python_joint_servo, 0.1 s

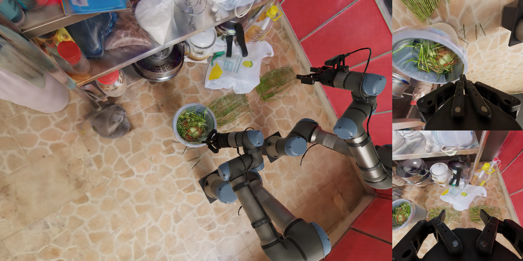R joints -73 -53 -111 -76 81 15, 374 -316 582, 51 0 -86, -2 -100 -1, 88. L joints -98 -61 -144 -54 123 -250, 293 224 327, 24 52 -82, -91 42 0, 2. Camera 415 509 1404, -4 -25 -97, -47 -85 24
right.servo_j([-1.265, -0.927, -1.945, -1.322, 1.419, 0.270])
right.gripper.move(0.088)
left.servo_j([-1.703, -1.063, -2.506, -0.940, 2.142, -4.370])
left.gripper.move(0.002)

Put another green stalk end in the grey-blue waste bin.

left.servo_j([-1.713, -1.294, -2.472, -0.752, 2.142, -4.382])
